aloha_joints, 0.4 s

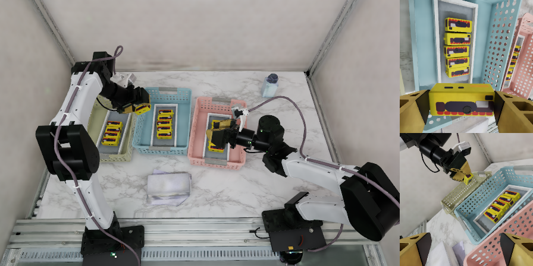R joints 29 71 25 37 -34 30, 277 -54 202, 48 87 -13, 69 -46 -56, 72. L joints -3 115 108 -71 30 -7, 419 190 170, 14 -52 -85, -4 -86 52, 60. Camera -118 41 856, 50 -7 -86, -11 -99 1
[-0.056, 2.005, 1.878, -1.236, 0.518, -0.126, 0.64, 0.504, 1.233, 0.437, 0.642, -0.589, 0.521, 0.77]

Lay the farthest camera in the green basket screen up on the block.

[-0.257, 1.757, 1.507, -0.949, 1.094, -0.716, 0.53, 0.553, 1.314, 0.451, 0.948, -0.630, 0.514, 0.78]
